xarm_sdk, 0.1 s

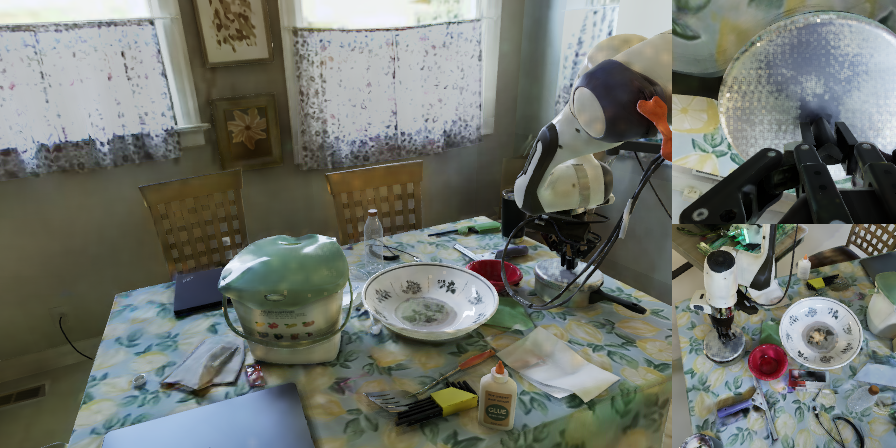R 380 -546 97, -6 -23 -97, 99 -15 -3, 22. Camera 160 554 629, 64 -68 -37, -75 -66 -7
arm.set_servo_cartesian([380.3, -545.6, 97.4, -178.3, 13.6, 82.0])
arm.set_gripper_position(210)

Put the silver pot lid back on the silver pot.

arm.set_servo_cartesian([382.0, -551.7, 99.9, -179.5, 15.3, 81.7])
arm.set_gripper_position(0)
